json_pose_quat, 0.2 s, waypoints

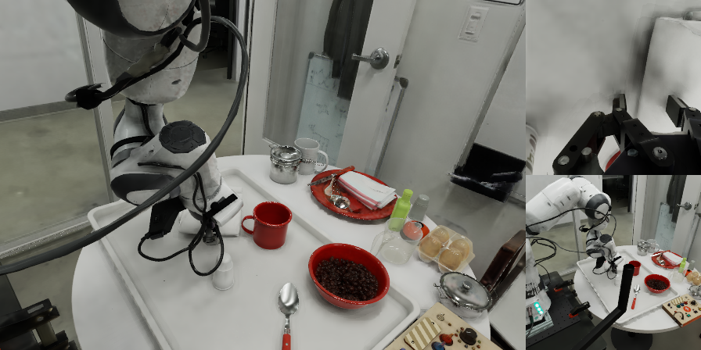R 583 166 27, 37 19 -91, 57 73 38, 47. Camera 179 -327 576, 64 57 -52, 70 -71 9
{"arm": {"position": [0.583, 0.166, 0.027], "rotation": [0.144, 0.336, 0.918, 0.155], "gripper": 0.047}}

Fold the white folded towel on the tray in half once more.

{"arm": {"position": [0.583, 0.163, 0.024], "rotation": [0.144, 0.334, 0.919, 0.150], "gripper": 0.046}}
